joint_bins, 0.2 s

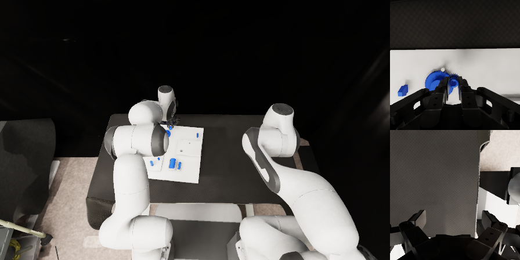R joints -1 -41 0 -154 0 111 45, 320 -251 308, -3 1 -100, -100 1 3, 85. L joints 0 37 -5 -100 6 138 -48, 667 195 75, 2 1 -100, -9 -100 -1, 14. Camera -154 41 1202, 57 0 -82, 0 -100 0

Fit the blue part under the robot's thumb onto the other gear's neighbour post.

128 128 128 128 128 128 128 255 130 130 128 131 128 127 131 1
